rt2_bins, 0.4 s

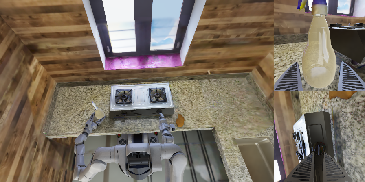R 394 -234 140, 84 -1 -54, -54 14 -83, 25. L 484 389 37, 87 -41 -25, -43 -90 0, 119. Camera -154 -4 1446, 54 -1 -84, -5 -100 -2

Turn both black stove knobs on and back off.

0 128 128 128 128 128 128 200 86 136 144 148 122 122 5
